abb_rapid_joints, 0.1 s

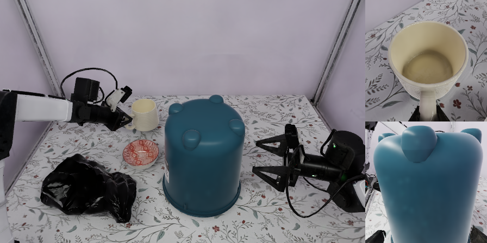R joints 15 80 17 58 -58 -2, 254 -181 176, 30 95 -4, 95 -30 -2, 94. L joints -12 116 76 -3 25 22, 502 217 100, 57 -55 -61, -71 -71 -2, 16. Camera -172 4 651, 77 2 -64, 1 -100 -1
T_ROB_R: MoveAbsJ [15.3,79.8,17.2,58.5,-58.0,-1.7], vmax, fine, tool0;
T_ROB_R: g_MoveTo 94.2;
T_ROB_L: MoveAbsJ [-12.0,115.7,76.4,-3.1,24.6,21.6], vmax, fine, tool0;
T_ROB_L: g_MoveTo 16.0;

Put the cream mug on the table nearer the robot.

T_ROB_L: MoveAbsJ [-11.5,118.3,74.2,-0.3,28.0,23.2], vmax, fine, tool0;
T_ROB_L: g_MoveTo 0.6;
